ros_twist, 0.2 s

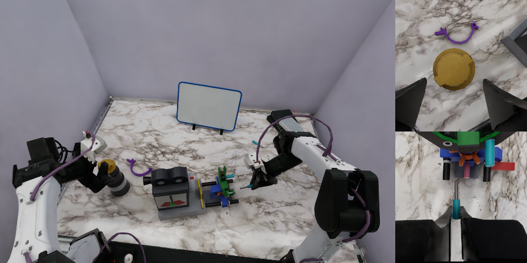R 268 -190 105, -26 69 -68, 95 30 -5, 10. L 230 342 172, 67 -39 -64, -51 -86 0, 87. Camera -77 5 810, 63 4 -78, 9 -100 3

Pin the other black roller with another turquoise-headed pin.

right_twist: {linear: {x: -0.013, y: 0.031, z: 0.003}, angular: {x: 0.01, y: 0.01, z: 0.05}}
right_gripper: {position: 0.000}
left_twist: {linear: {x: 0.000, y: 0.000, z: 0.000}, angular: {x: 0.00, y: 0.00, z: 0.00}}
left_gripper: {position: 0.087}
